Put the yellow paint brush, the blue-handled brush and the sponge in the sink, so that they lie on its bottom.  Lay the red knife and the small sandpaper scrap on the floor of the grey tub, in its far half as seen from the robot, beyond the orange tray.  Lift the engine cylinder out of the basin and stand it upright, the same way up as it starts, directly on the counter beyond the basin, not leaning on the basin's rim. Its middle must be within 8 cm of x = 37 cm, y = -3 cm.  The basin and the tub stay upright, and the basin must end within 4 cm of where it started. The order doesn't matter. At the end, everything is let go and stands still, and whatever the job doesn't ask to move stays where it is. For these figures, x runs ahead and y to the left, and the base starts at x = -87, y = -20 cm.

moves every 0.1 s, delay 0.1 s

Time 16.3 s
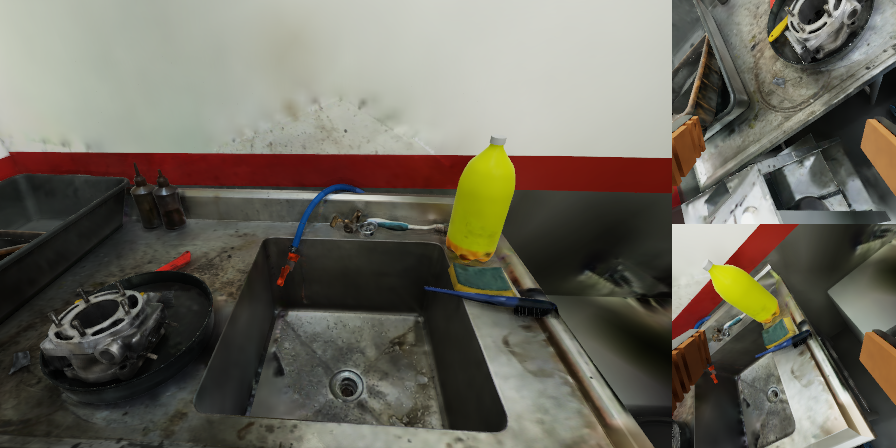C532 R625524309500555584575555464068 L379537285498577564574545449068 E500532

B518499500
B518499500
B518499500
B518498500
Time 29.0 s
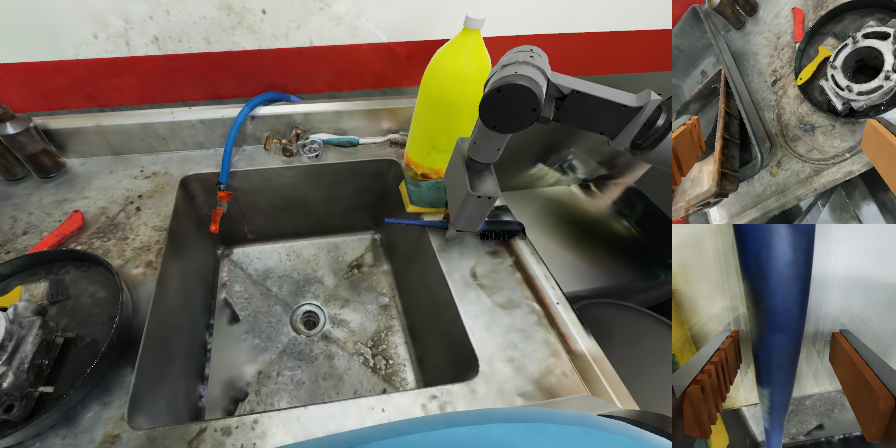C551 R557620347500600500488500401040 L372534255485577562582545464068 E489552

R500502500
R500503500
R501502500
R501502500
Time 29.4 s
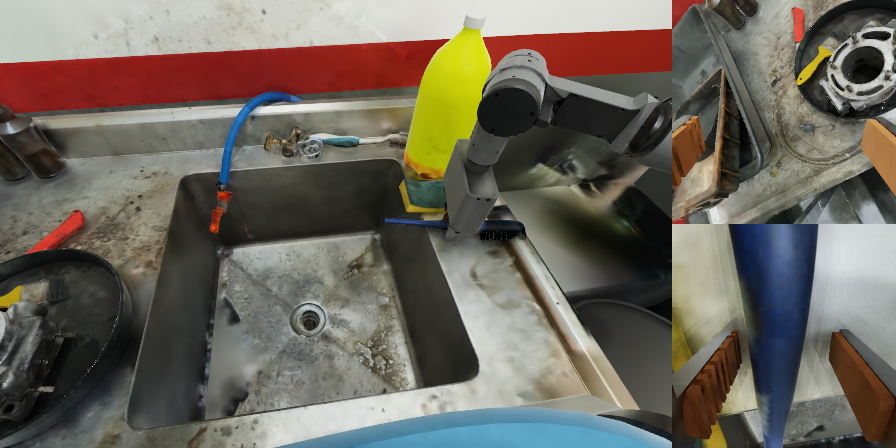C551 R557621347500600500488500401040 L372534255485577562582545464068 E489552

R500503500
R500502500
R500500500
hold
R500500500
hold
R500500500500500500460
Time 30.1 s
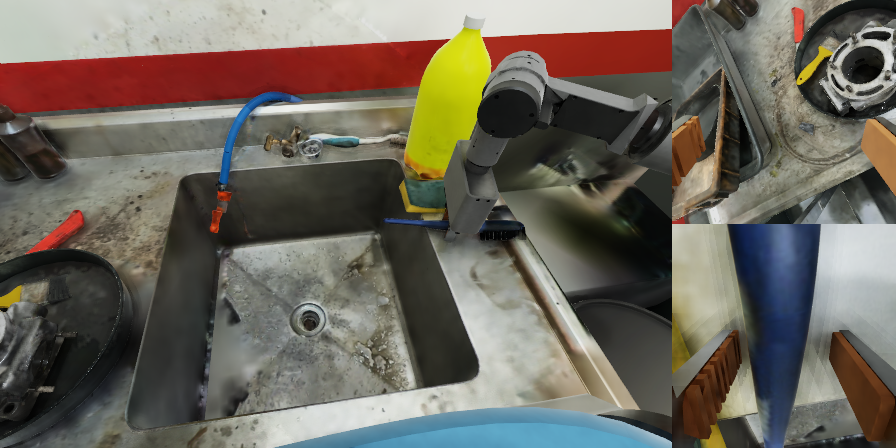C551 R557621347500600500488500401040 L372533255485577563582545464068 E489552

R500500500500500500460
R500500500500500500480
R500500500500500500481
R501500500500500500481
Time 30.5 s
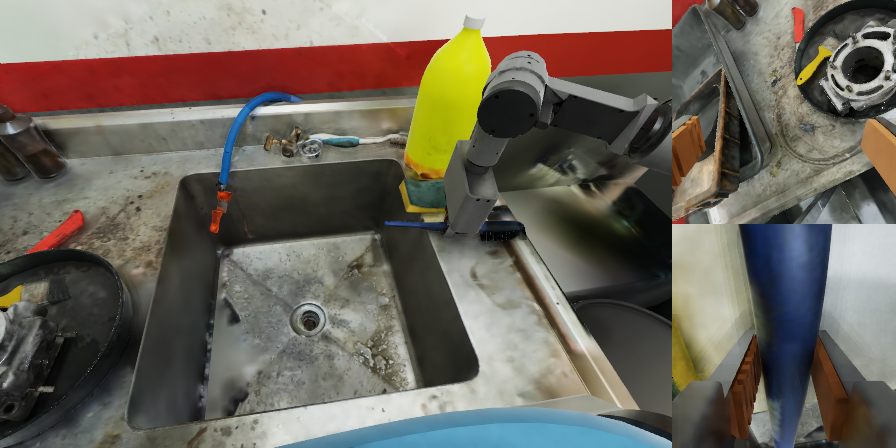C551 R557621347500600500488500401020 L372533255485577563582545464068 E489552

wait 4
R500487500
R500474500
R489467495500506500490
R478465490499512499490
R463479485499519498490
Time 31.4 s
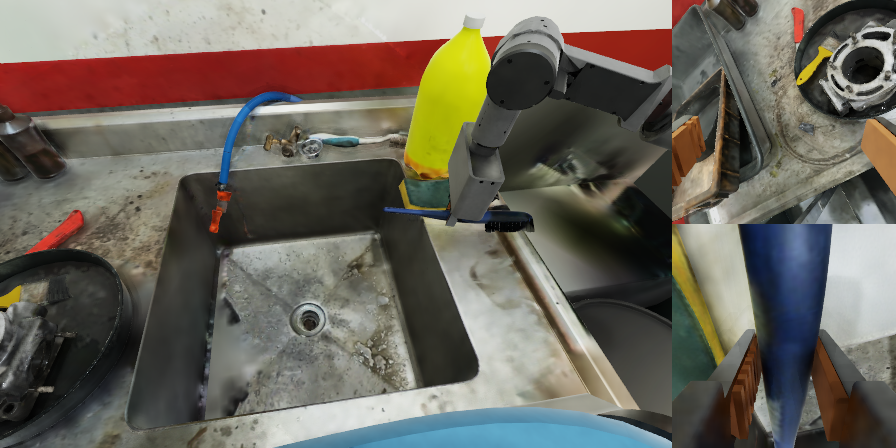C551 R554610346500600500480500402020 L372534255485577562582545464068 E489552

R452494481499526498490
R451507481499527498490
R452515483499527498490
R457528484499526498490
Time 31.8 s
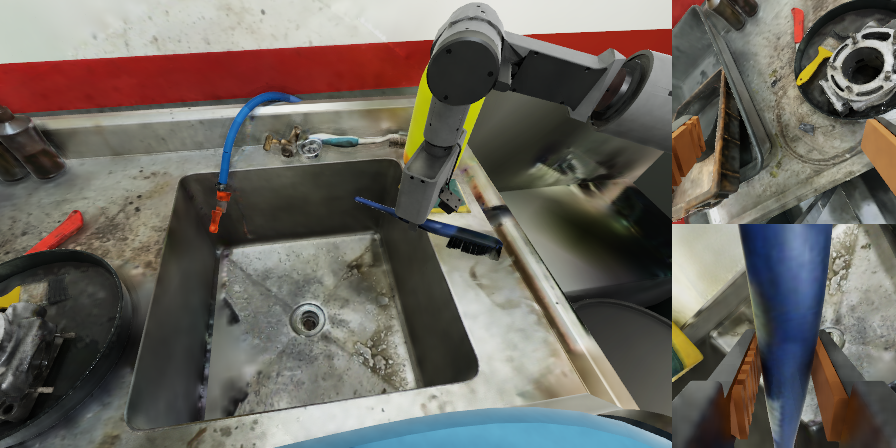C551 R535609339503600497443499418020 L372534255485577562582545464068 E489552

R462538485500526498490
R472548487501524499490
R481555489501521499490
R492559492501518500490
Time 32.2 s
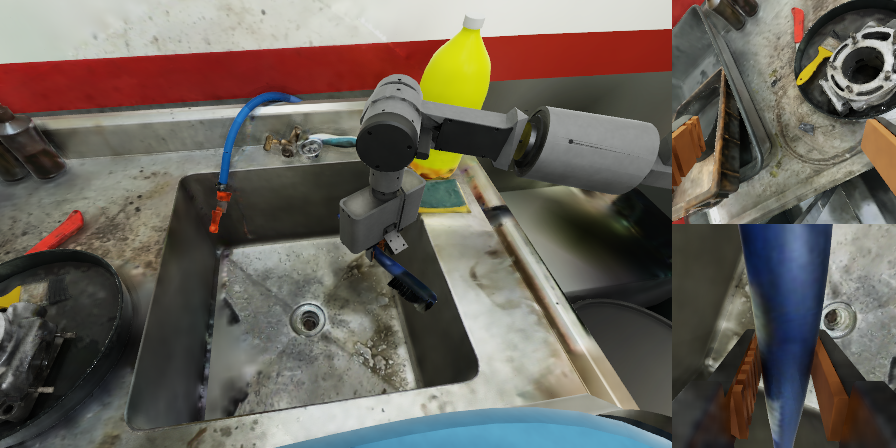C551 R521627333503600497415501447020 L372534255485577562582545464068 E489552

R498560494501516500490
R504560496501514500490
R506560495501513501490
R509560496501512501490
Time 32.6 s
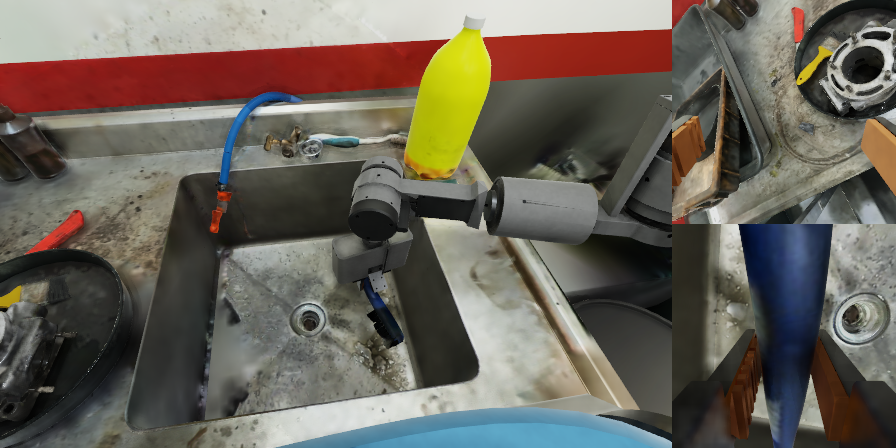C551 R520656331502600499404501472020 L372534255485577563582545464068 E489552

R512560497501510501490
R510553498500508501490
R508546498500506501490
R505535499
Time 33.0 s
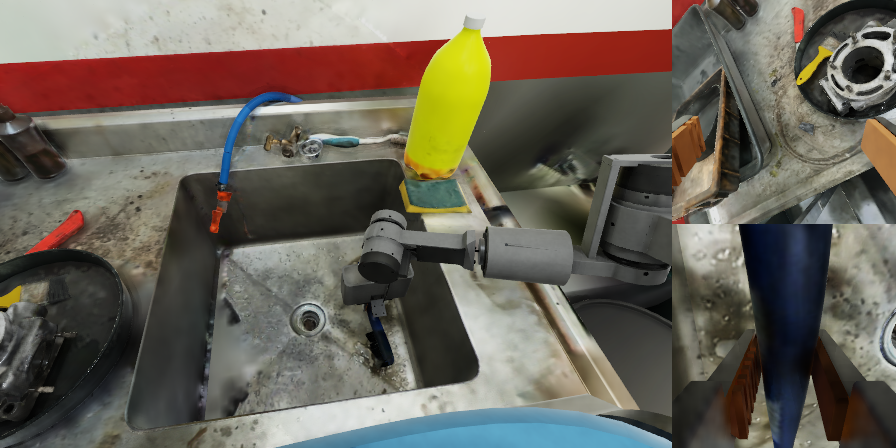C551 R524679331500600500401500485020 L372534255485577563582545464068 E489552

R501526498
R500522499
R500521499
R500517499
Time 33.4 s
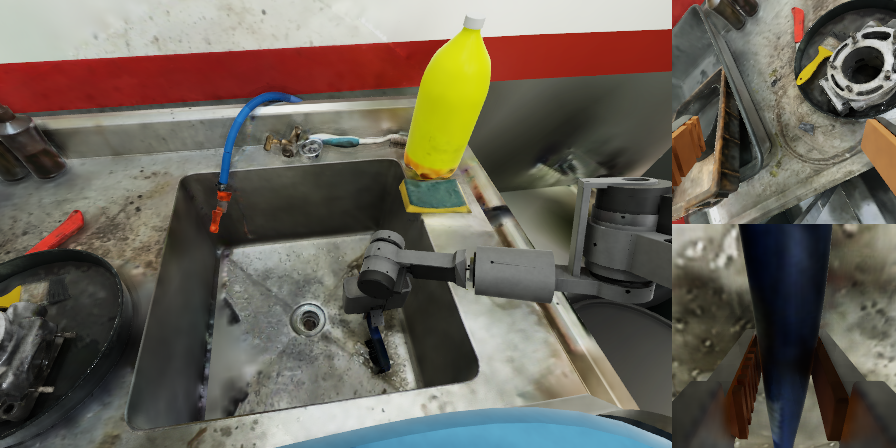C551 R525688331500600500401500486020 L372534255485577562582545464068 E489552

R499513499
R499507499
hold
hold
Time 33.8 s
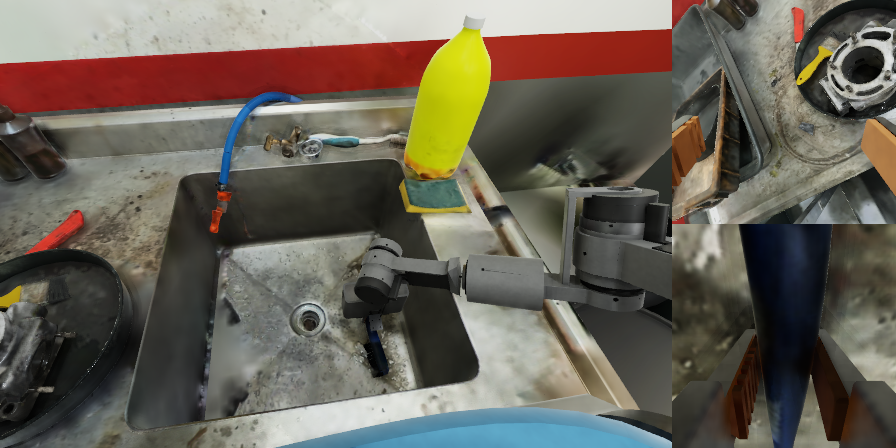C551 R525692331500600500401500486020 L373534255485577562582545464068 E489552

hold
R500500500500500500521
R500500500500500500521
R501500500500500500507
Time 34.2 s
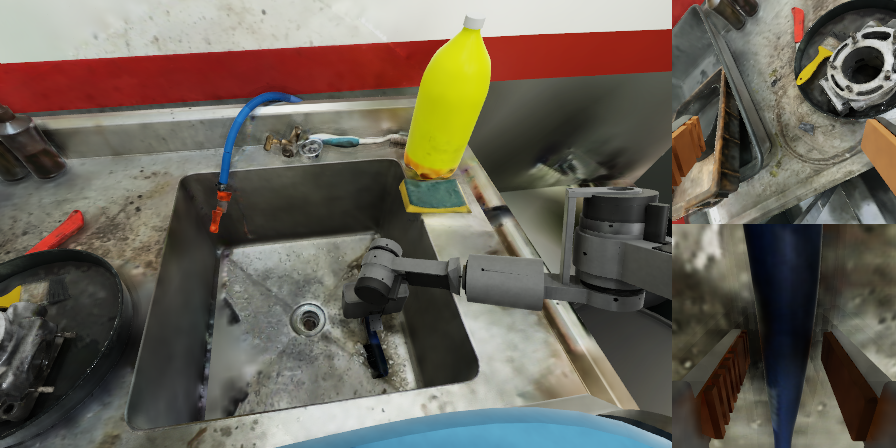C551 R525692331500600500401500486037 L373534255485577562582545464068 E489552

hold
hold
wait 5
R499488500
R499476500
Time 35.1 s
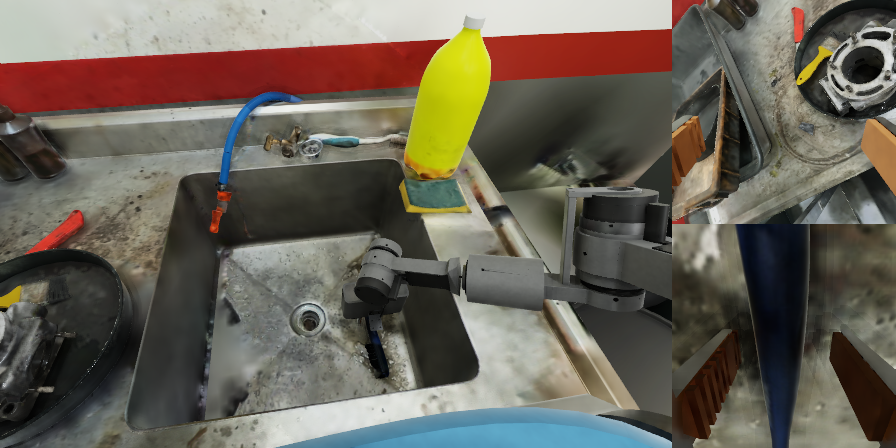C551 R524691330500600500401500486040 L373534255485577562582545464068 E489552

R499462502501498499500
R499452502502498498500
R496447504505494492500
R493444505508489487500
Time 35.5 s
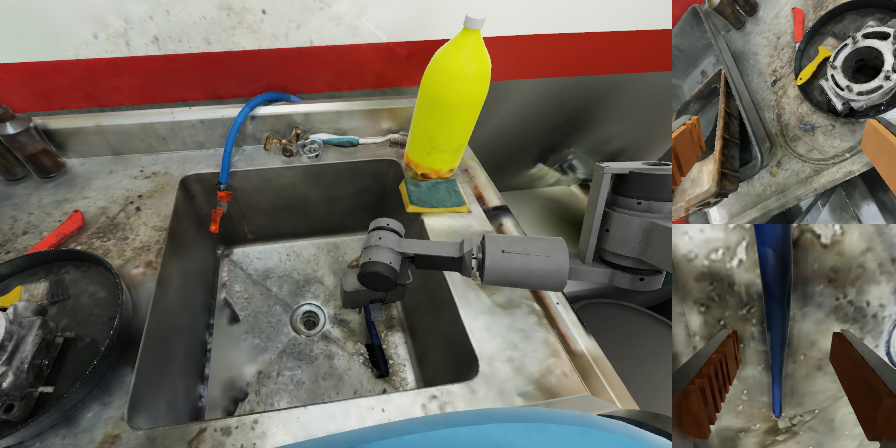C551 R524674331504600502402504483040 L373534255485577562582545464068 E489552

R492442505509488486500
R495443506509488485500
R497443508509487484524
R499442511510487483524
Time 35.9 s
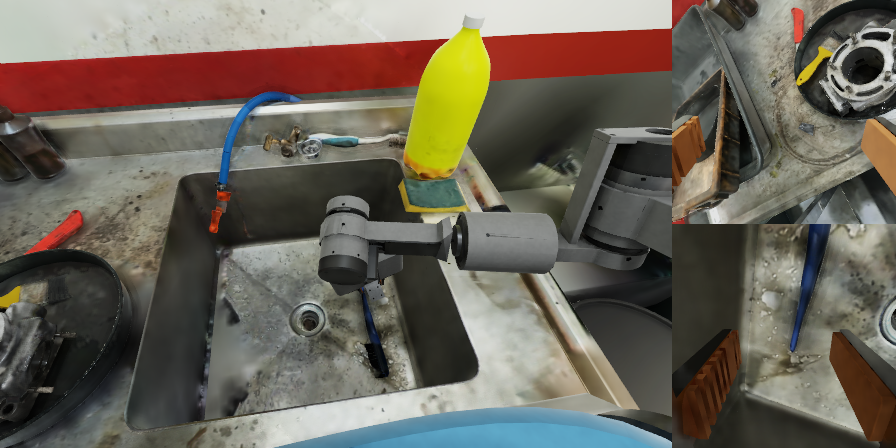C551 R522646334527594520412532466060 L373534255485577562582545464068 E489552

R503443515511488481508
R506445517511488480500
R511449523511488479500
R517454529511489479500
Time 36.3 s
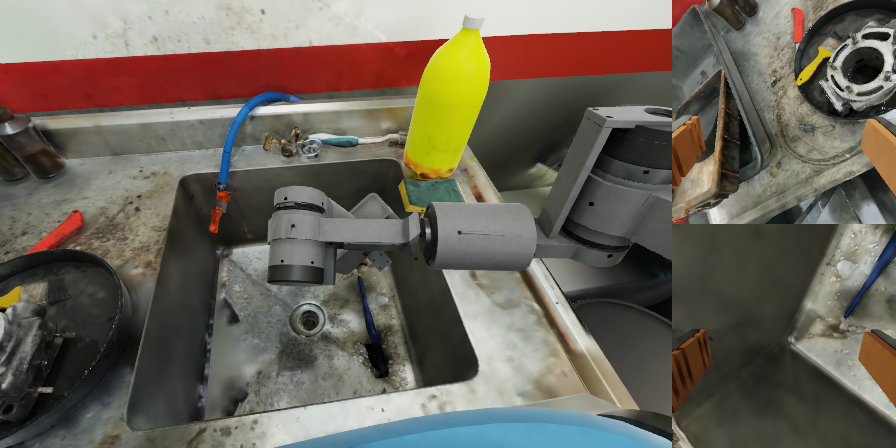C551 R525625341546580539431559459067 L373534255485577562582545464068 E489552

R518465529510491482500
R519475529509493484500
R514485520506496489500
R508492512503498494500
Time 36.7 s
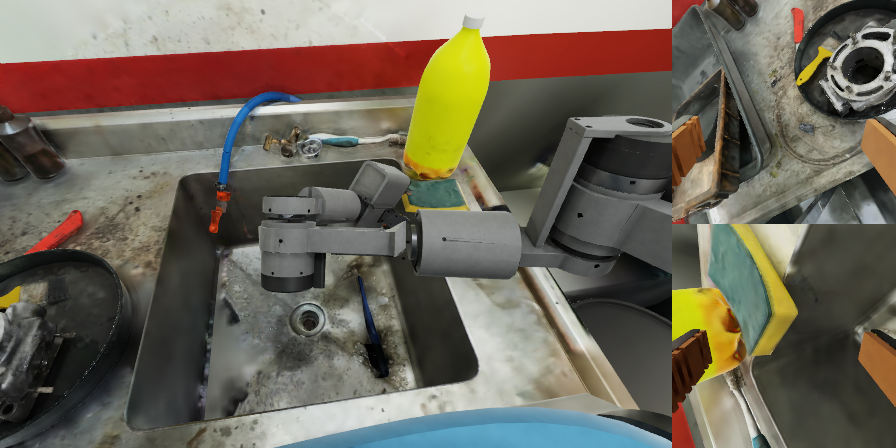C551 R533610354559558556457581461067 L373534255485577562582545464068 E489552

R503497505501499497500
hold
hold
hold
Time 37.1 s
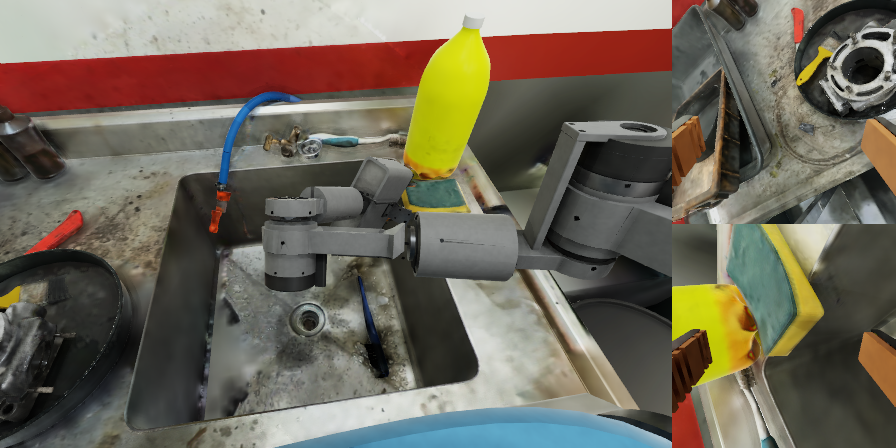C551 R534609356560556557459583462067 L373534255485577562582545464068 E489552

hold
R506510505
R511520509
R514524512
R515523513
R516515513
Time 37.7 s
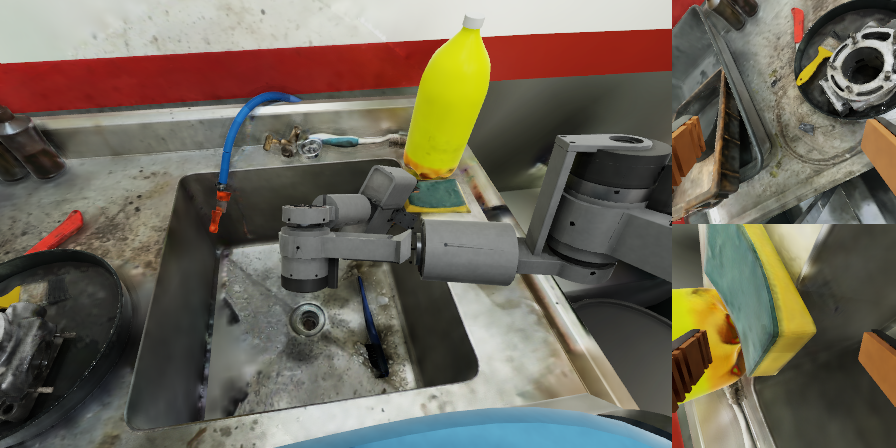C551 R539617359560556557459583462067 L373534255485577562582545464068 E489552

R516507514
R513503512
R510501509
R505500504500499500494
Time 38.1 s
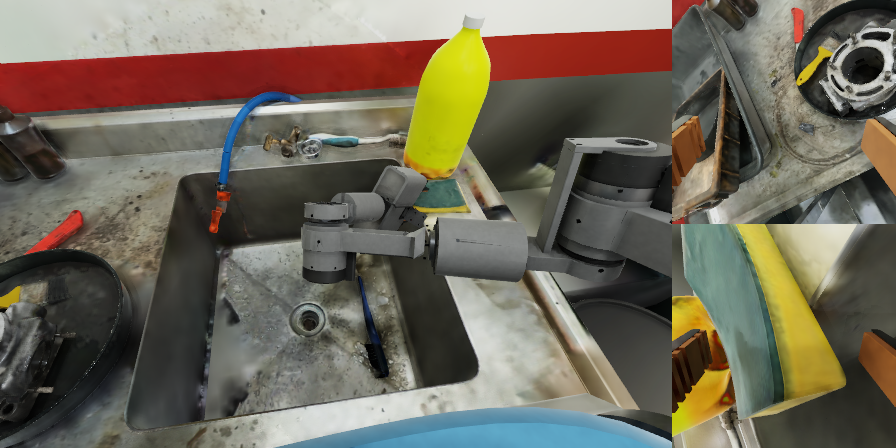C551 R545621364560556557459583462067 L373534255485577562582545464068 E489552

R501500501500500500494
R500500500500500500489
R500500500500500500489
R500500500500500500489
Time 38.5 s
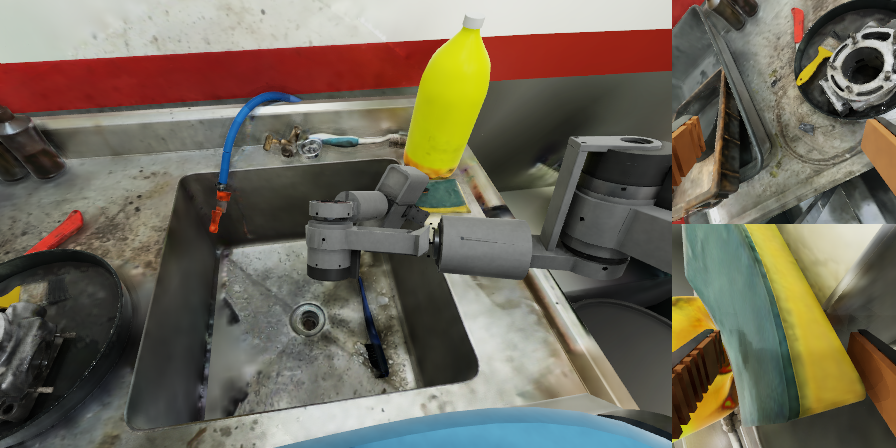C551 R546621365560556557459583461054 L373534255485577562582545464068 E489552

R500500500500500500489
R500500500500500500489
R500500500500500500489
R500500500500500500489
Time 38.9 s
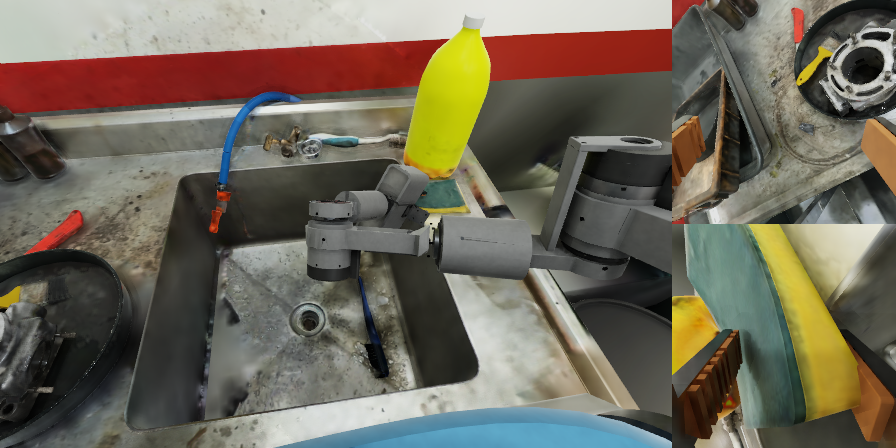C551 R546621365560556557459583462039 L373534255485577562582545464068 E489552

R500500500500500500489
R500500500500500500489
R500501500500500500494
R500501500500500500494
